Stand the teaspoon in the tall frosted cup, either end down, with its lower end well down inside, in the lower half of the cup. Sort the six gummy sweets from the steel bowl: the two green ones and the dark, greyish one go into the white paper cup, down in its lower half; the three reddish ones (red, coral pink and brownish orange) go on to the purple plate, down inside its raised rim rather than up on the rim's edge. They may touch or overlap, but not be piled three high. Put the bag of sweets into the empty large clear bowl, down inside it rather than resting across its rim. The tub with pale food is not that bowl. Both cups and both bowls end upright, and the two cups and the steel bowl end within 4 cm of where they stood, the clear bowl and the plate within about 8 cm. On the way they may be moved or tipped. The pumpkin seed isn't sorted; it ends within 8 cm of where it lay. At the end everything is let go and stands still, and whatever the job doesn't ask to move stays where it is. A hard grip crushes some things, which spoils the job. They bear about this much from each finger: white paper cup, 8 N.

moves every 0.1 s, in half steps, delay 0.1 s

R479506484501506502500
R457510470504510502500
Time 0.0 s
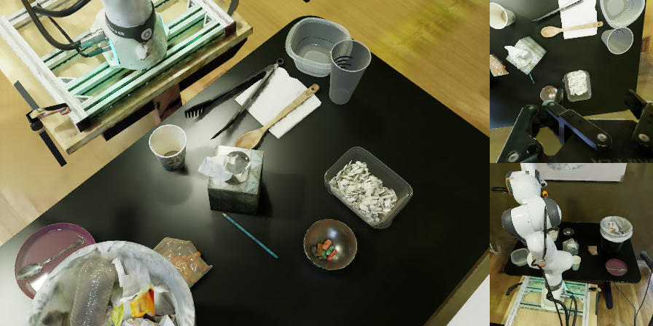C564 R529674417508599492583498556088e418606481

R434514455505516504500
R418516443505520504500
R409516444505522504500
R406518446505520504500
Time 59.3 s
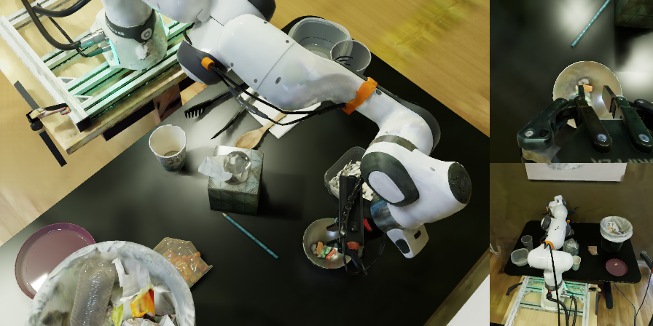C564 R539773337453588505508498600032e484693412

R510518497
R510512494
R508504493
R506500494
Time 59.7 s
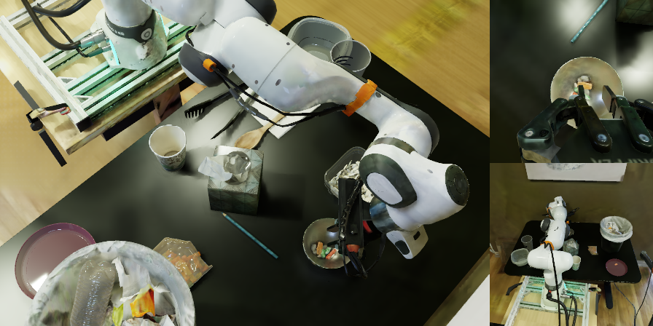C564 R540776337454589505506497600032e485695413

R502498496
hold
hold
hold
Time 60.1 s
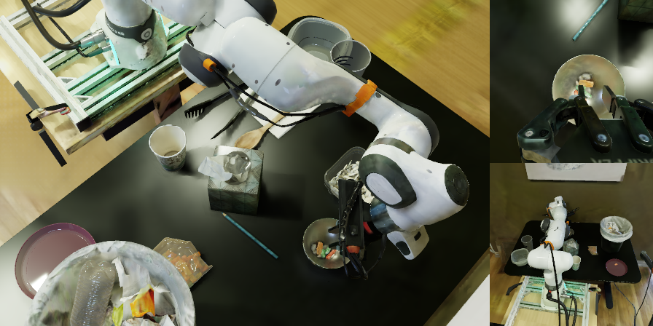C564 R541776337455589505506498600032e485695412

hold
R487522501501500502500
R473542502
R476542502e466430457
R471546503e462424455
R466536506
R469518511
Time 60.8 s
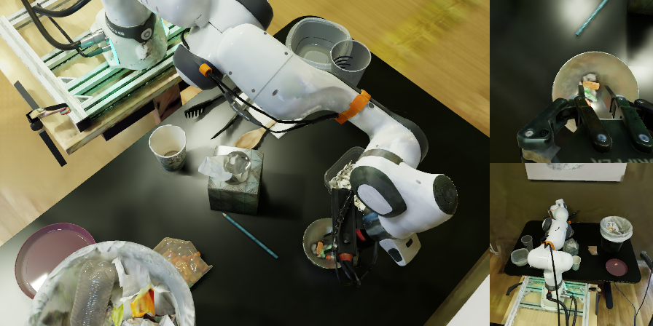C564 R538785336456590505505497600032e482694409

R473508513
R478504513
R482502513
R484502512
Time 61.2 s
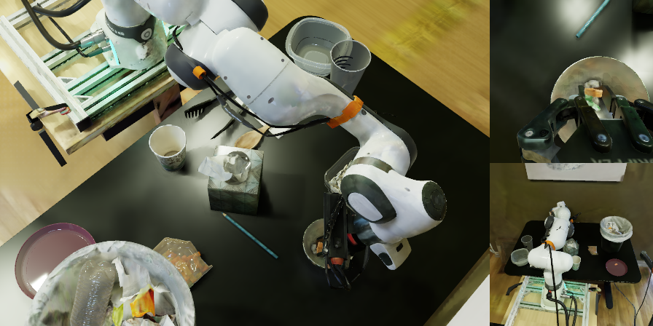C564 R536788336456590506506496600032e480690407

R484500509
R486498508
R485498506
R487498505
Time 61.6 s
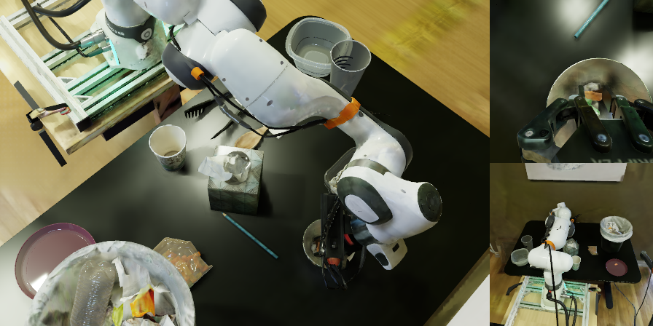C564 R535790337456590507506495600032e479689406

R486498504
R486498504
R486498504495500503500
R484502505496500505500
